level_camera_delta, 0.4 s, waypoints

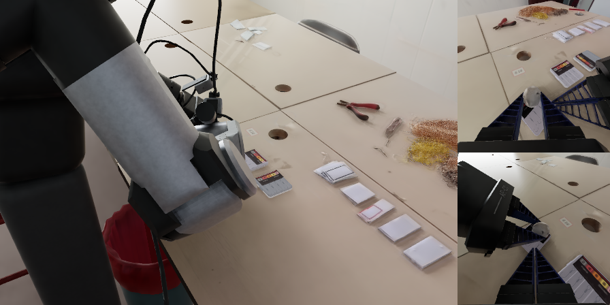R -30 606 840, 0 55 84, 100 0 0, 5. L -15 597 885, 83 56 1, 0 0 -100, 34. Camera 623, 0 60 80, 100 0 0

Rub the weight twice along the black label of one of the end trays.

R499509493497501500499 L485509506499500502486
